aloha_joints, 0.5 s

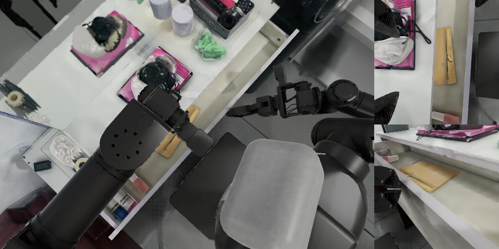R joints 67 -35 -33 -144 -126 32 -20, 234 -197 -46, 57 58 -59, -42 -41 -81, 0. L joints 69 151 85 -116 4 1 -87, 377 -4 128, 17 1 -98, -4 100 0, 92. Camera 227 43 792, 11 -13 -99, -75 -66 0
[1.196, 2.643, 1.481, -2.023, 0.065, 0.013, -1.523, 1.00, 1.174, -0.615, -0.584, -2.506, -2.192, 0.567, -0.345, 0.00]

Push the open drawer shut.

[1.196, 2.643, 1.481, -2.024, 0.065, 0.013, -1.523, 1.00, 1.053, -0.700, -0.520, -2.464, -2.245, 0.502, -0.405, 0.00]
